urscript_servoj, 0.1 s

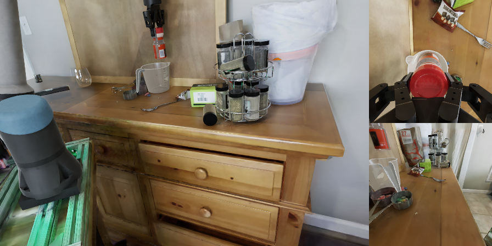R joints -149 -75 78 -93 -90 73, 442 424 259, -1 0 -100, -67 -74 1, 49. Camera 221 -595 346, 25 85 -45, 94 -33 -10
servoj([-2.5966, -1.3116, 1.3689, -1.6202, -1.5707, 1.2771])
rq_move(109)

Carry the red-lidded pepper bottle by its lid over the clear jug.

servoj([-2.5698, -1.2779, 1.3492, -1.6329, -1.5695, 1.3021])
rq_move(228)
